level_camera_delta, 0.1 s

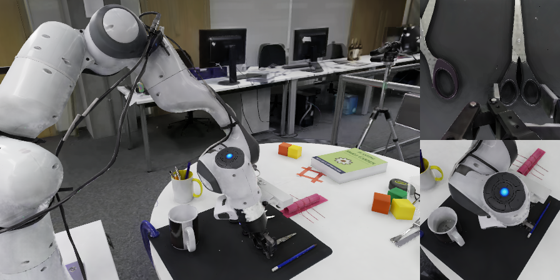R 135 603 653, 29 94 17, 51 -1 -86, 50. Camera 615, -1 37 93, 100 3 0

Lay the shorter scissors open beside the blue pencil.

R500499502501500500465
